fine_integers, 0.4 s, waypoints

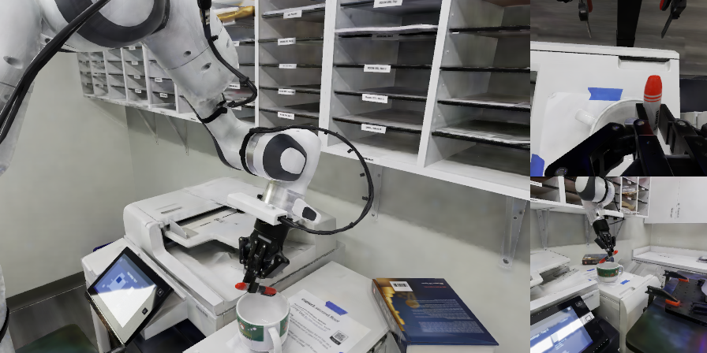R 457 -12 138, -50 5 -87, 5 100 3, 17. Camera 7 -466 595, 70 64 -32, 67 -74 -1
45656,-1209,13806,-548,-26193,-545,1721

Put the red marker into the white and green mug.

42475,-1993,14886,-39,-25641,-69,4
